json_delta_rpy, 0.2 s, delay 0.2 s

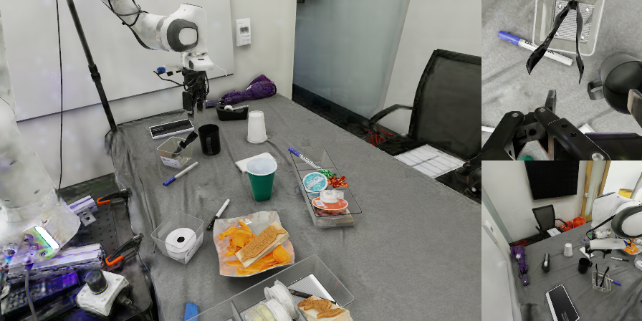R 500 207 189, -15 -5 -99, 69 71 -14, 72. Camera 227 -704 632, 36 74 -57, 88 -47 -5

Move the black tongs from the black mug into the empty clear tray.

{"arm": {"position": {"x": 0.0, "y": -0.3, "z": -0.1}, "grip": 1.00}}
